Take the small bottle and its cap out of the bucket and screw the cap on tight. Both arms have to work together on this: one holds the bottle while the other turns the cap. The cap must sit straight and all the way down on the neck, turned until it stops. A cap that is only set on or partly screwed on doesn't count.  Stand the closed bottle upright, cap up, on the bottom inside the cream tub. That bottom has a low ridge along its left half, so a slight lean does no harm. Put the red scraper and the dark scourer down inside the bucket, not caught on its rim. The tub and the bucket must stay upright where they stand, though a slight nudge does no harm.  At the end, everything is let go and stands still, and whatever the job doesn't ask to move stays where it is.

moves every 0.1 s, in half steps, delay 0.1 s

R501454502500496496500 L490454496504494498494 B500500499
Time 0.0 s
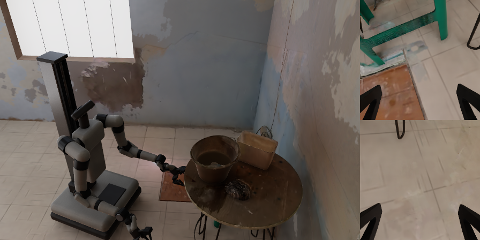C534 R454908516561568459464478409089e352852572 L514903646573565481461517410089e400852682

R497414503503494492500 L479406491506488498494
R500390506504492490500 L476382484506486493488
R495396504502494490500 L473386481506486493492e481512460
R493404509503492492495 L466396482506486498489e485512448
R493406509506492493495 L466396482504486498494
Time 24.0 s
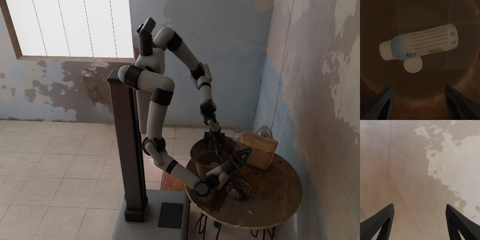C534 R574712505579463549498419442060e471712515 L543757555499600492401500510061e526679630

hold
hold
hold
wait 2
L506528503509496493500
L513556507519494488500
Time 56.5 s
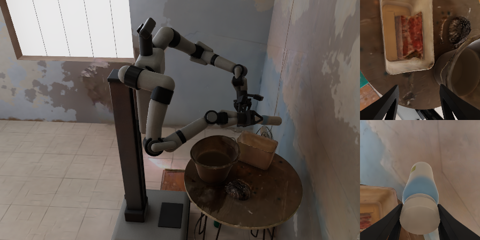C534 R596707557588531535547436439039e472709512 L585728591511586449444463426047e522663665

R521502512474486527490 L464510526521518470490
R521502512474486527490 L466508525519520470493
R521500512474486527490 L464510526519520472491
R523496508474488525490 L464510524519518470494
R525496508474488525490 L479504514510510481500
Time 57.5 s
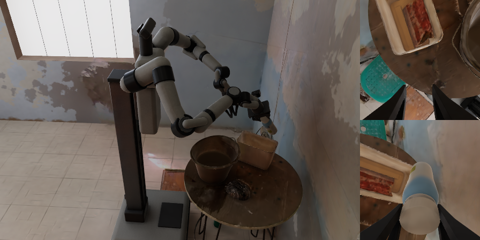C534 R605712563550582528587454480039e504679507 L573731597529588463422499437031e514657675

R523492514476488522490 L504496500
R524492516476486522490 L504496502
R515490513485490514490 L502498502
R513490513487490511490
R511498509485490515490
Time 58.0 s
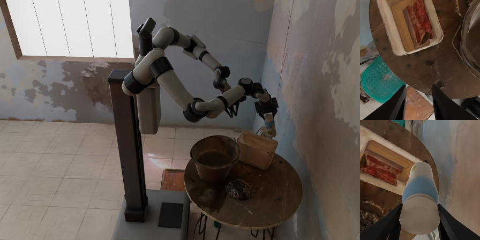C534 R610712566531594517595470495039e516667517 L573731597529588463422500437031e514657675

R513500509483492516490
R512494515485490513490
R512496515485490513490
R511498511485492515490e525454552
R509498509487492511490e518456544 Le502486498
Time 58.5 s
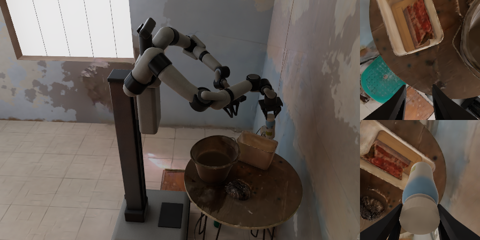C534 R613714567516599506599484504039e522660526 L573731597530588463423500437031e514657675

R505490508494494505490 Le502486498
R501490506
R496498502
hold
hold
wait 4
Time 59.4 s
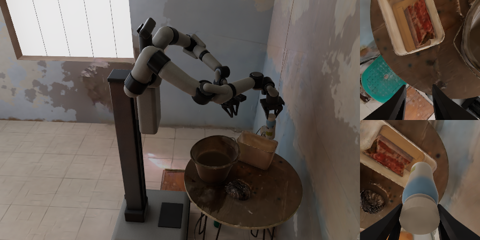C534 R614714568512599503599488507039e524656531 L574730598530588464423500437031e514656675

hold
R500528502498502500490
R499558506
R497564508
R498570502
R504570498
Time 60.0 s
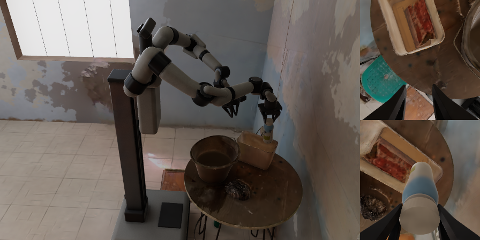C534 R613724569511599502599489507039e524660534 L574730598530588464423500437031e514655675

R502574502
R500550502
R502546502
R506556499
R502558502
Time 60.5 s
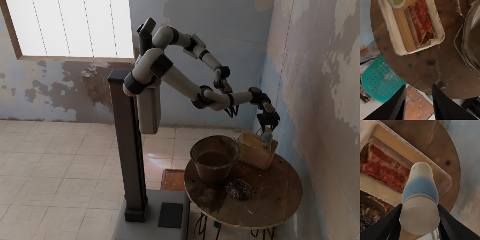C534 R613737569511599502599488507039e524665538 L574730598530588464423500437031e514655675

R496558500
R502544502
R502526502498500496490
R500514500
R495508486
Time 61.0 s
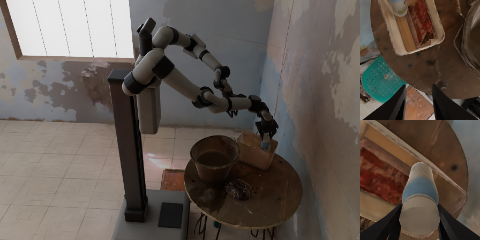C534 R613748569511599502599489507039e524669542 L574730598530588464423500437031e514655675

R490506481
R485506469
R485508465
R487510469
R489510473
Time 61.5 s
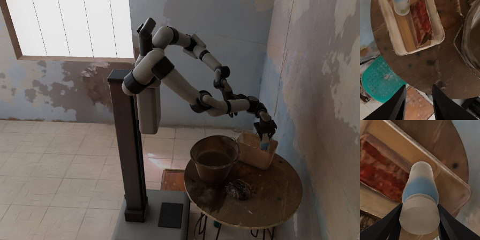C534 R611748567513599502599487509039e522670536 L574730598530588464423500437031e514655675

R488512475
R488510477
R493504487
R497508492
R498514496
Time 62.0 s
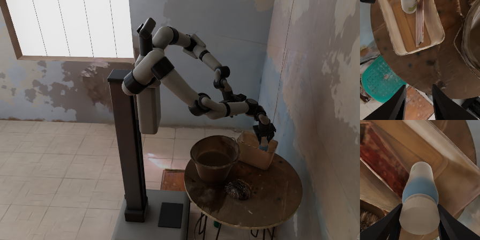C534 R609749563512599501599488508039e521671532 L574730598530588464423500437031e514655675

R500514498
R500510498
R502504498
hold
hold
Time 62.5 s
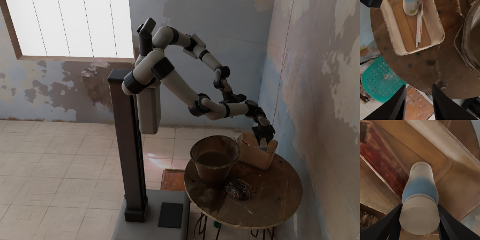C534 R608752562511599501599489507039e521672533 L574730598530588464423500437031e514655675

R502500500500500498521
R504500500500500498521
R502500500500500498515
hold
hold
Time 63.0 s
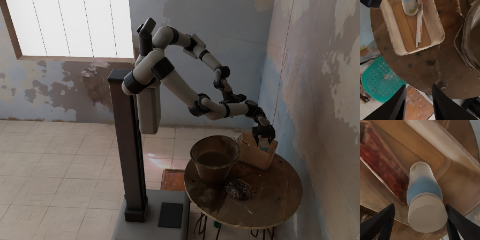C534 R608752562512599501599488507058e521672533 L574730598530588464423500437031e514655675

hold
hold
R500472498
R500448500
R484444475505500506500
R469452455511500509500
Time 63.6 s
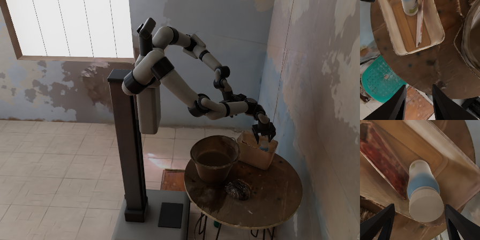C534 R607745563513599503599487509058e519670527 L574730598530588464423500437031e514655675

R459468432513500511500
R455480426511500511500
R453486428509500509500
R454484438509498507500
R452488440509498507500 L511504487502502502500
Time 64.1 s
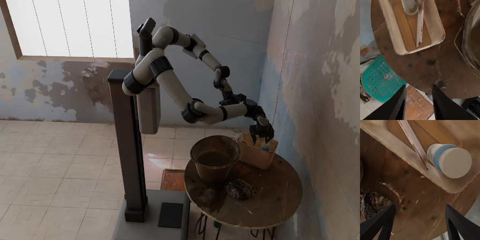C534 R598739549507599512599492509058e512666512 L574730598530588464423500436031e514656674

R452490436509500507500 L522512474504502502500
R452490436509500507500 L523512462504506504500
R452492436509498507500 L524510460504506504500e532510457
R454492436509494507500 L529508463504504504500
R456492436507494507500 L527506463506506503500
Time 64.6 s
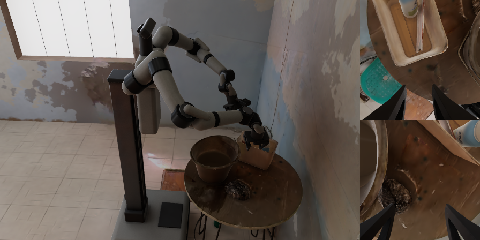C534 R587737535502598519599496511058e502662499 L579734593527590466422500437031e520659667

R460498433507490507514 L523512462506506503500
R462500435507484505514 L525512462504506504500
R464504435507484505508 L525508462504506504500
R470522435503478506515 L530508461506504503500
R478536438503472506514 L534512455506504503500
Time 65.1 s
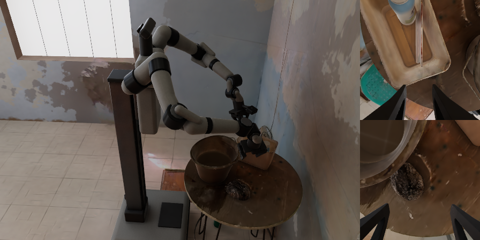C534 R578737517495597524596498527077e496661493 L586739584522593471420500440031e526662654

R486532457500480504508 L523506462502504504500
R490546483502488504506 L515508466502504504500
R496558496502488502506 L521516472506502503500
R493566495500492502500 L521520472506500503500
R492544501 L509508473
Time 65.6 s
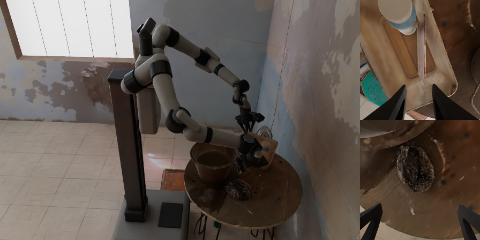C534 R576749509490597523593500538088e498666495 L591744578519595474419500442031e530663642

R501530506 L504508484502498504500
R506526503 L503514494504496504500
R504528504 L502516496
R497528506 L499514490502498504500
R499522506 L499516494
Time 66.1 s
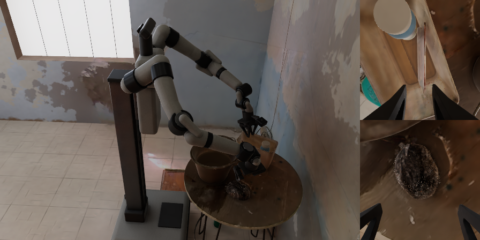C534 R575758509489597523592501539088e500671499 L594747575518596477419501441031e532664635

R502512504 L497512494
R502510504 L495510494500498502500
R500512502 L498510496
R500514502 L500510496500498502500
R500514504 L500510496502498502500
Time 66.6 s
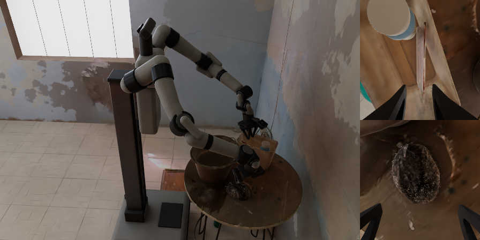C534 R575762509489597523592501539088e501674501 L594749574517596479420501440031e532665632

R500506504 L498506496
L495502494
hold
R502496500
hold
hold
